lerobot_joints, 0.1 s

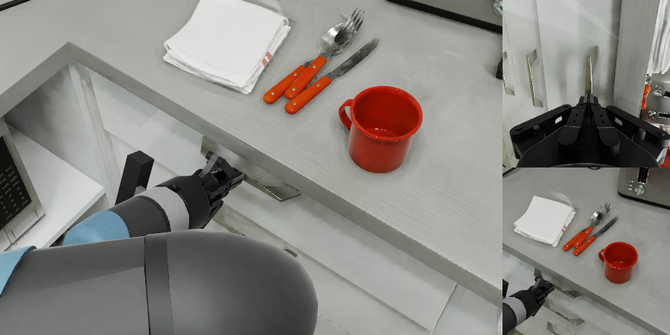R joints -183 -35 99 -205 -127 -64, 734 -50 -69, 59 -64 -49, 33 -36 87, 1. Camera 154 32 750, 58 -11 -80, -19 -98 0
{"j1.pos": -182.7, "j2.pos": -35.4, "j3.pos": 99.1, "j4.pos": -205.5, "j5.pos": -127.4, "j6.pos": -64.1, "grip.pos": 2}

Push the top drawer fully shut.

{"j1.pos": -183.2, "j2.pos": -34.8, "j3.pos": 98.4, "j4.pos": -205.1, "j5.pos": -127.0, "j6.pos": -64.5, "grip.pos": 0}
